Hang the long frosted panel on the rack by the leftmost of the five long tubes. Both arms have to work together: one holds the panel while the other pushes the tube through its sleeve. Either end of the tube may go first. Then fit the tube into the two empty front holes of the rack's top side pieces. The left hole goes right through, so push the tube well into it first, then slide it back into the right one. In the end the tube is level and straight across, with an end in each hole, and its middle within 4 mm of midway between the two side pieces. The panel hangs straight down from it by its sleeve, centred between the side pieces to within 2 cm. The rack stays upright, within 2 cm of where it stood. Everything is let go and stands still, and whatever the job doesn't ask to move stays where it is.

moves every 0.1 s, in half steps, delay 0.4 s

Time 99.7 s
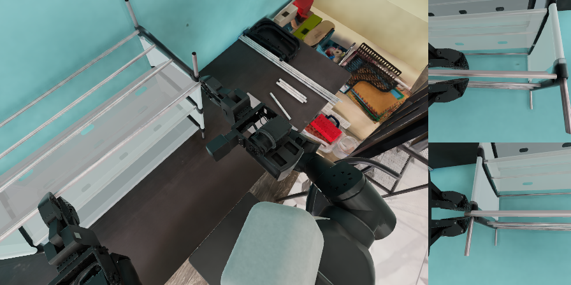C570 R493629343438525574483403519009e577684302 L408630264435525571482403518016e457683171

L495498503e482482487
R496500497 L496498500e481480480
R496498497 L496500500
R496498496e483506488 L496500500
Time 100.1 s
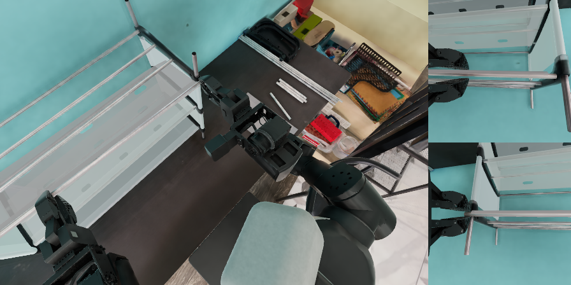C570 R493629343439526575483403519009e575685300 L407630265435525572483403518016e454680169

R496500496e484506486 L495502498
L496500497e491490487
Le492490488
hold
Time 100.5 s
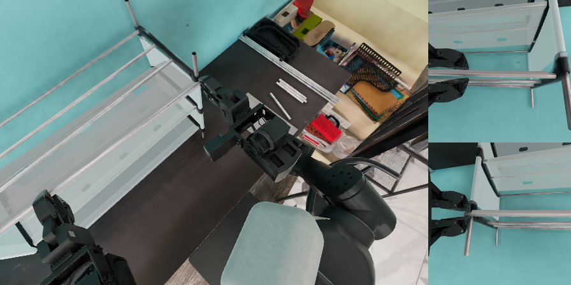C570 R493629343439526575484403520010e574686299 L406629265436525572483403519016e451678166

hold
hold
hold
hold
